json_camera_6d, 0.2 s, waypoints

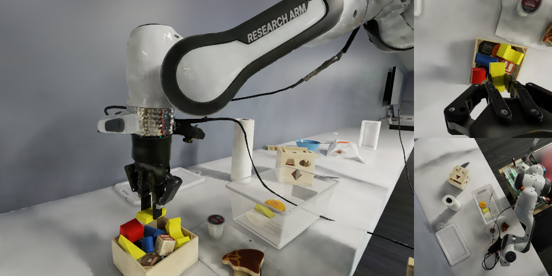R -117 150 422, -8 97 23, 86 18 -48, 28. Camera 359, 3 -98 -19
{"arm": {"position": [-0.117, 0.150, 0.422], "rotation": [0.504, -0.165, 0.848, 0.860, 0.185, -0.475], "gripper": 0.028}}

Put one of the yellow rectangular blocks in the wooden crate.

{"arm": {"position": [-0.120, 0.171, 0.430], "rotation": [0.513, -0.168, 0.842, 0.855, 0.185, -0.484], "gripper": 0.000}}
